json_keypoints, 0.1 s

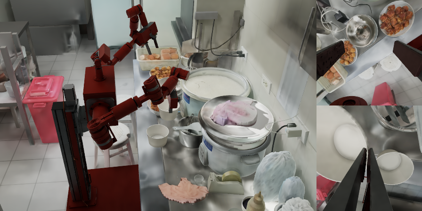R 408 -11 182, -1 15 -99, 0 -99 -15, 2. L 357 425 399, 28 0 -96, -64 -74 -19, 81. Camera 116 -1551 1293, 11 82 -56, 99 -14 0
{"right": {"points": [408.3, -28.6, 300.7, 407.6, 0.4, 183.7, 407.6, -21.8, 180.4]}, "left": {"points": [322.9, 425.0, 513.8, 324.6, 387.4, 389.1, 389.6, 462.6, 408.4]}}

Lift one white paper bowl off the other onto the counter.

{"right": {"points": [409.6, -28.3, 279.1, 409.2, 0.2, 162.1, 409.1, -21.4, 158.8]}, "left": {"points": [323.0, 425.0, 513.8, 324.9, 387.7, 389.1, 389.4, 462.4, 408.4]}}
